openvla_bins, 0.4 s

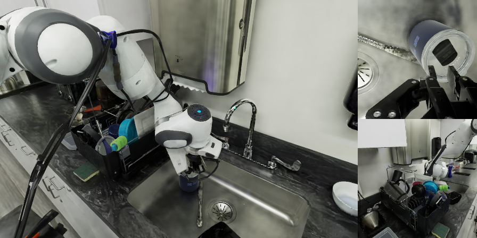R 62 201 858, 1 65 76, -38 -70 60, 19. Camera 606, -3 -86 -51

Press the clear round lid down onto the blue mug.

118 124 152 125 126 137 0
